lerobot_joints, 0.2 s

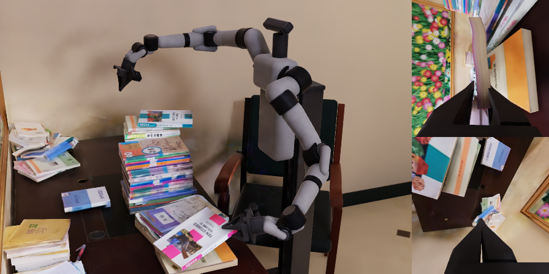R joints -62 67 -44 -83 -15 -10 -69, 546 -401 427, 36 -5 -93, 91 26 33, 0. L joints 22 36 31 -81 -77 -66 18, 362 377 114, 80 -53 -28, -30 4 -95, 22. Camera 922 1696 967, -33 -88 -34, -94 35 0
{"right_j1.pos": -61.9, "right_j2.pos": 67.0, "right_j3.pos": -44.1, "right_j4.pos": -83.3, "right_j5.pos": -15.1, "right_j6.pos": -9.8, "right_j7.pos": -68.7, "right_grip.pos": 0, "left_j1.pos": 22.0, "left_j2.pos": 36.3, "left_j3.pos": 31.1, "left_j4.pos": -80.6, "left_j5.pos": -77.0, "left_j6.pos": -66.3, "left_j7.pos": 18.2, "left_grip.pos": 24}

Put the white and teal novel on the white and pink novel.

{"right_j1.pos": -62.2, "right_j2.pos": 66.8, "right_j3.pos": -43.9, "right_j4.pos": -83.1, "right_j5.pos": -15.3, "right_j6.pos": -9.9, "right_j7.pos": -69.0, "right_grip.pos": 0, "left_j1.pos": 21.5, "left_j2.pos": 35.9, "left_j3.pos": 31.2, "left_j4.pos": -80.0, "left_j5.pos": -77.9, "left_j6.pos": -66.7, "left_j7.pos": 19.2, "left_grip.pos": 0}
